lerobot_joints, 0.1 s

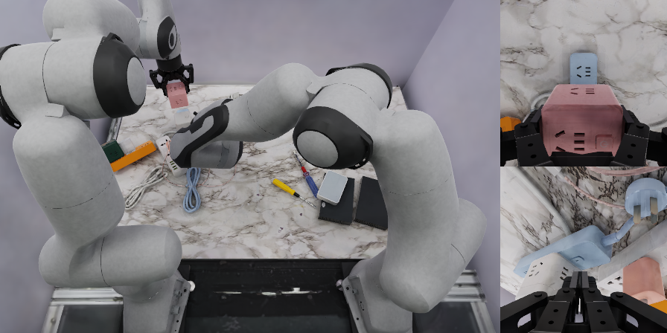R joints 43 39 13 -113 43 192 76, 478 239 91, 40 47 -79, -87 47 -16, 1. L joints 3 19 -5 -112 2 128 -62, 597 283 166, -6 0 -100, 23 -97 -1, 57. Camera -165 49 949, 51 -1 -86, -1 -100 0
{"right_j1.pos": 43.0, "right_j2.pos": 38.5, "right_j3.pos": 13.0, "right_j4.pos": -112.6, "right_j5.pos": 43.0, "right_j6.pos": 192.4, "right_j7.pos": 75.8, "right_grip.pos": 2, "left_j1.pos": 2.8, "left_j2.pos": 18.9, "left_j3.pos": -5.4, "left_j4.pos": -112.2, "left_j5.pos": 2.4, "left_j6.pos": 127.8, "left_j7.pos": -62.1, "left_grip.pos": 67}

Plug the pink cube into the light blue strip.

{"right_j1.pos": 43.0, "right_j2.pos": 38.5, "right_j3.pos": 13.0, "right_j4.pos": -112.6, "right_j5.pos": 43.0, "right_j6.pos": 192.4, "right_j7.pos": 75.8, "right_grip.pos": 0, "left_j1.pos": 3.1, "left_j2.pos": 24.4, "left_j3.pos": -5.1, "left_j4.pos": -108.6, "left_j5.pos": 2.3, "left_j6.pos": 129.8, "left_j7.pos": -61.3, "left_grip.pos": 49}
